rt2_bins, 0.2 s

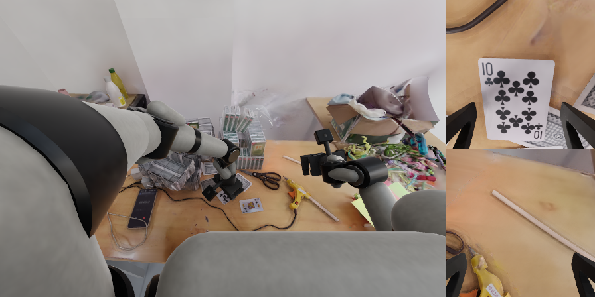R 459 -274 181, 73 -12 -67, 3 -98 21, 89. L 422 47 18, 0 1 -100, 77 64 1, 71. Base. Camera 65 60 657, 69 1 -72, 0 -100 -1

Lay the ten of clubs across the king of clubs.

0 128 128 128 128 128 128 2 128 128 124 128 128 128 52 128 128 128
